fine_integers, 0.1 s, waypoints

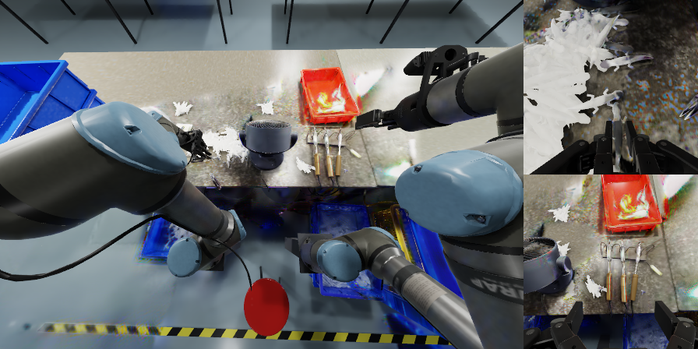R 369 -315 415, 46 -1 -89, 0 -100 1, 87. L 476 310 33, -1 -42 -91, -100 3 0, 20. Camera 77 -6 758, 37 2 -93, 2 -100 -1
36907,-31510,41475,30428,54,7425,8726,47560,30981,3326,19480,-20032,4305,2015

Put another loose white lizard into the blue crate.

36907,-31511,41475,30428,54,7425,8728,47483,30878,1910,19423,-20094,4319,2042
